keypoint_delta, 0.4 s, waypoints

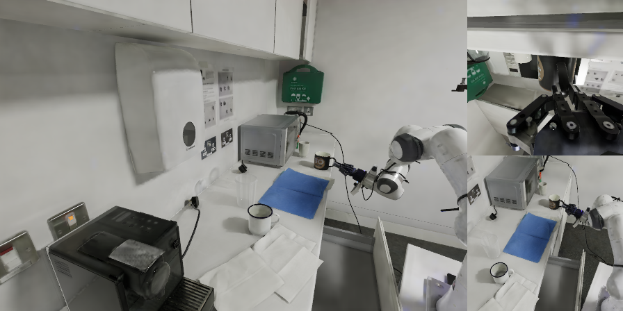R 593 515 1234, -75 -26 61, -63 0 -77, 18. Camera 563, -1 34 94, 100 2 0

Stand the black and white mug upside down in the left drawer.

R500462500488501486512501514
